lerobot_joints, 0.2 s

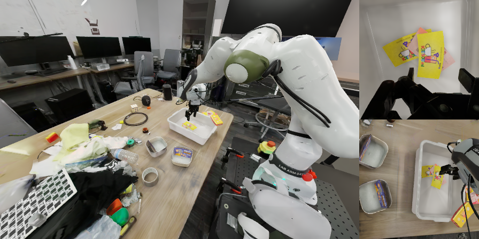R joints 14 46 -39 -109 44 139 142, 560 -251 88, -1 0 -100, -25 -97 0, 74. Camera 276 507 657, 37 -72 -59, -87 -48 3
{"j1.pos": 13.6, "j2.pos": 46.3, "j3.pos": -39.2, "j4.pos": -108.6, "j5.pos": 44.1, "j6.pos": 138.6, "j7.pos": 141.9, "grip.pos": 89}

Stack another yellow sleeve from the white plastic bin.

{"j1.pos": 9.6, "j2.pos": 51.3, "j3.pos": -34.9, "j4.pos": -105.5, "j5.pos": 47.8, "j6.pos": 141.3, "j7.pos": 138.3, "grip.pos": 89}
